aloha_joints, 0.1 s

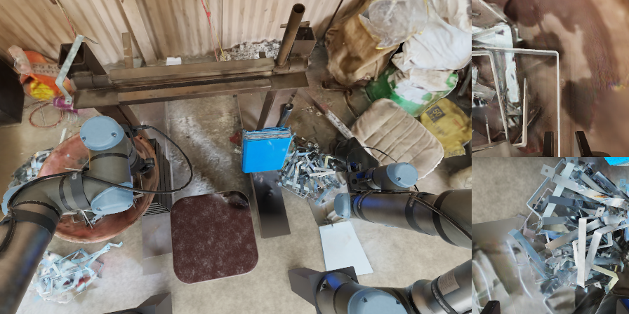R joints -102 -117 -141 -2 91 -101, 382 -539 345, 18 0 -98, 98 -1 18, 86. L joints -85 -96 -119 -54 95 -1, 480 261 532, 4 7 -100, 11 -99 -7, 19. Camera 228 23 1286, 33 -11 -94, -16 -99 6
[-1.481, -1.675, -2.076, -0.946, 1.654, -0.025, 0.22, -1.773, -2.044, -2.463, -0.041, 1.580, -1.766, 0.99]

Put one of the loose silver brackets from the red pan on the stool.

[-1.455, -1.792, -2.091, -0.854, 1.634, 0.001, 0.22, -1.773, -2.044, -2.463, -0.041, 1.580, -1.766, 0.99]
